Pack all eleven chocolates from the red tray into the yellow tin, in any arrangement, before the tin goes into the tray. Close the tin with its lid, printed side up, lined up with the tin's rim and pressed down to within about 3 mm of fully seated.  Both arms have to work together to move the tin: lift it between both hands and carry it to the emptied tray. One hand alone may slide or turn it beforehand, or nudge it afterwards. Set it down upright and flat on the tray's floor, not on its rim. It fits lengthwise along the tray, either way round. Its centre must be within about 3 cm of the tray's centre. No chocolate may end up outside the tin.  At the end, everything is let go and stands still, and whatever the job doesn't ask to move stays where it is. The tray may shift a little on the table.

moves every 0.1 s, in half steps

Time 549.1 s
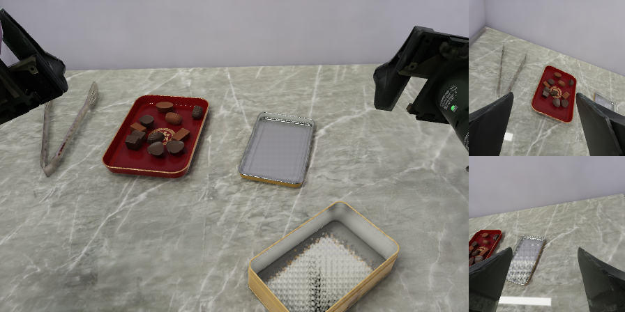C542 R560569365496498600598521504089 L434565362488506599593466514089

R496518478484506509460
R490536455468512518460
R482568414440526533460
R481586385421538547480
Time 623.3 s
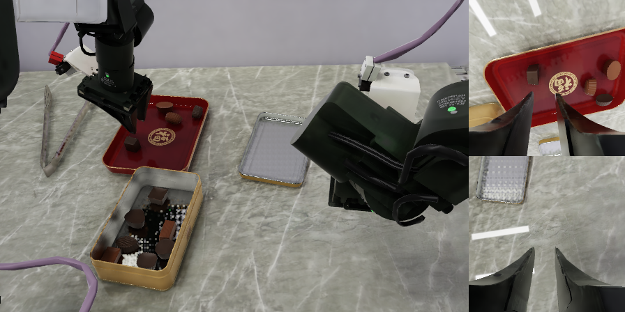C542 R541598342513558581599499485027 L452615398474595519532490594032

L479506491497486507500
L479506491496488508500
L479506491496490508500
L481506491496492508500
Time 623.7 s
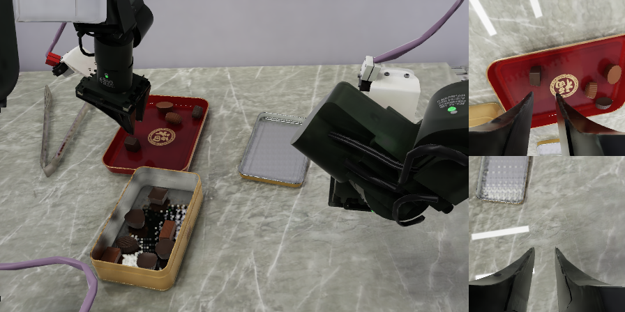C542 R541598342513558581599499485027 L450615398472594517529491595032

L486506495496494505500
L492506496
L496506498
L500504500
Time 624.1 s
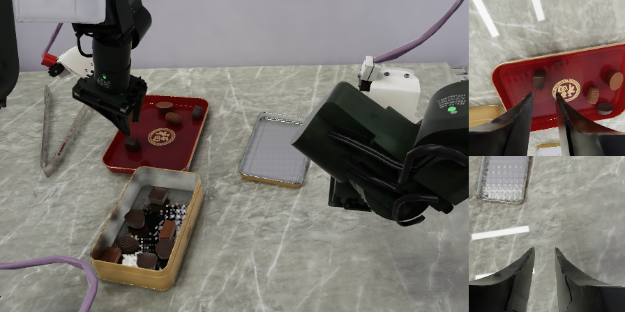C542 R541598342513558581599499485027 L449616397470594516527492596032

hold
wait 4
L501504494
L501508487
L501520487496502501500
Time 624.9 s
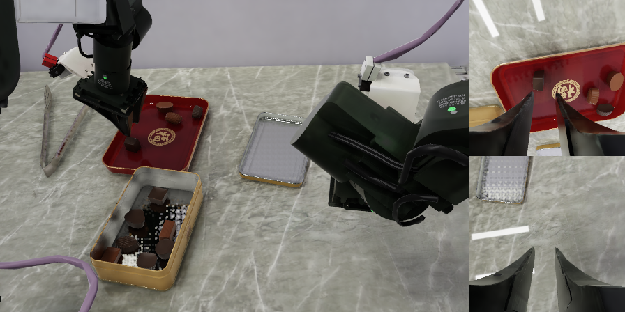C542 R541598342513558581599499485027 L449616397469594516526493596032

L501532487494502502500
L500542490491502501500
L500556490487502502500
L500558490487502502500
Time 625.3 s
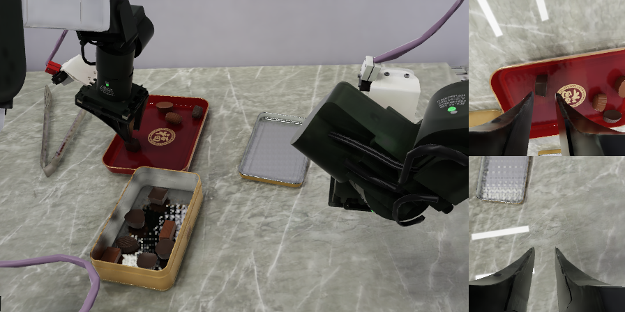C542 R541598342513558581599499485027 L448621396469594512527497596032

L503550493490502503500
L503526498
L504512502
L505504504
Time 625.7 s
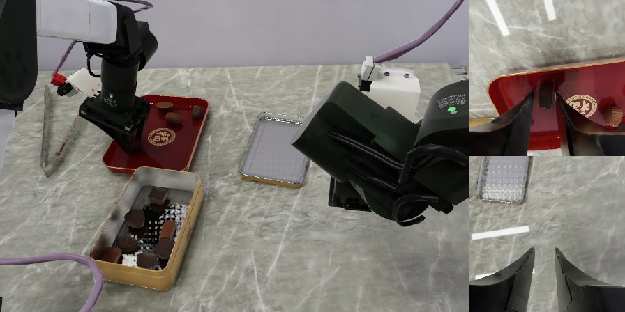C542 R541598342513558581599499485027 L448626395468594508527501596032

L505502504
L504502502502502499494
L504502502500502500494
L504502502500502500489
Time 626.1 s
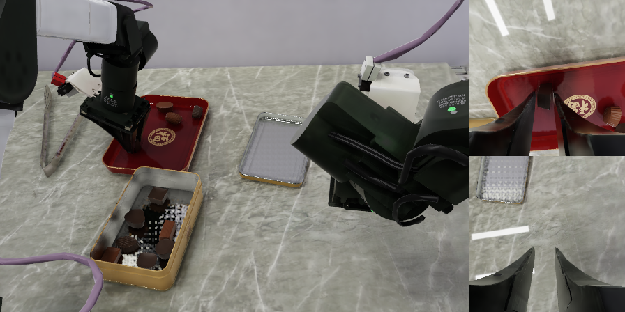C542 R541598342513558581599499485027 L448626396468594508527501596026

L503502500500502500489
L503502500500502500489
L503500500500502500490
L502502499500500500491
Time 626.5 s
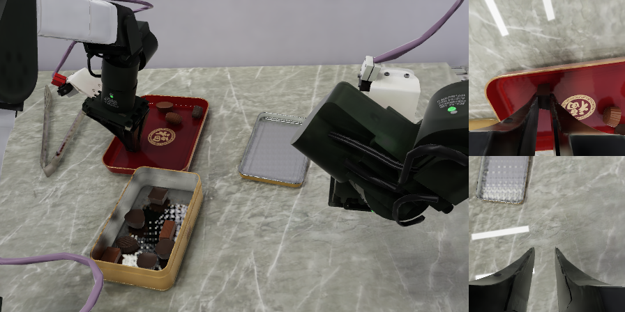C542 R541598342513558581599499485027 L448626396468594508527501596016

L500502500500500500494
L500500500500500500495
L500500500500500500504
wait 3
L500466500506504498500
L500432500515506497500
